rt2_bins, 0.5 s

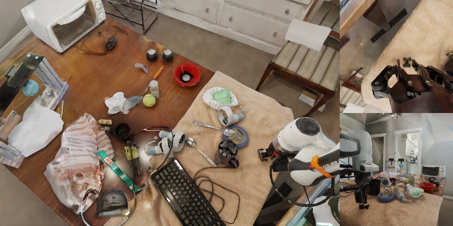R 315 14 24, 1 0 -100, 60 80 1, 46. Camera 359 546 1046, 35 -30 -89, -65 -76 0

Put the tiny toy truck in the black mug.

0 128 128 127 128 128 128 123
